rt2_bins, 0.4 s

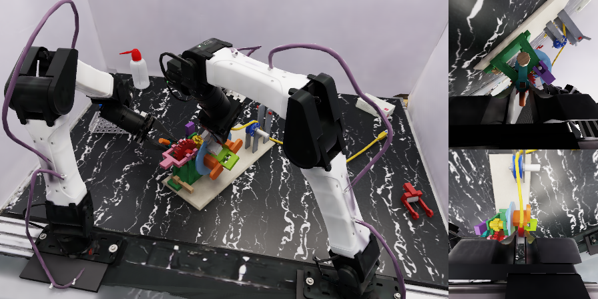R 266 18 167, 46 -25 -85, -51 -86 -3, 13. L 280 165 102, 5 -84 -54, 65 -38 65, 28. Camera -351 -97 716, 71 13 -69, 18 -98 0

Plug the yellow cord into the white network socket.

0 128 129 126 132 137 131 255 129 129 128 129 126 128 255
